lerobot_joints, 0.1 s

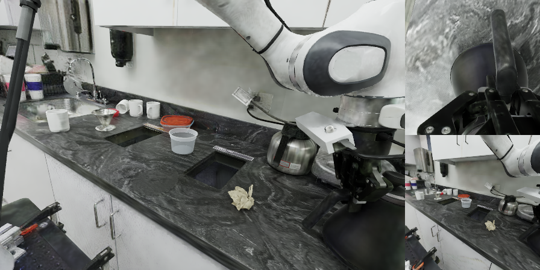R joints -33 32 -21 -93 12 132 5, 458 -563 123, 7 -14 -99, 89 45 0, 19. Camera 11 -469 369, 80 47 -36, 54 -84 8
{"j1.pos": -32.5, "j2.pos": 31.7, "j3.pos": -21.0, "j4.pos": -93.0, "j5.pos": 11.5, "j6.pos": 131.9, "j7.pos": 5.5, "grip.pos": 21}

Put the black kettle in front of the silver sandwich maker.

{"j1.pos": -32.5, "j2.pos": 32.0, "j3.pos": -20.9, "j4.pos": -93.0, "j5.pos": 11.4, "j6.pos": 132.0, "j7.pos": 5.7, "grip.pos": 0}
